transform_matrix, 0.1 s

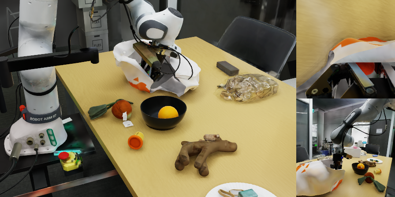R 454 142 38, -23 29 -93, -22 91 34, 42. Camera -56 -1102 695, 34 81 -49, 92 -38 0
matrix: -0.946 -0.222 -0.234 0.454 -0.285 0.915 0.286 0.142 0.151 0.337 -0.929 0.038; gripper: 0.042

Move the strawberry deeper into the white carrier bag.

matrix: -0.948 -0.224 -0.227 0.458 -0.285 0.916 0.282 0.146 0.145 0.332 -0.932 0.033; gripper: 0.059
